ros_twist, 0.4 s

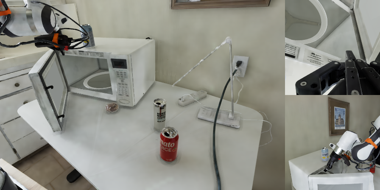R 574 411 300, 42 37 -83, -64 76 2, 0. Camera 10 -386 504, 76 42 -49, 46 -89 -5

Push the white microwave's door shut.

twist: {linear: {x: 0.006, y: 0.009, z: -0.019}, angular: {x: -0.01, y: 0.01, z: 0.00}}
gripper: {position: 0.000}
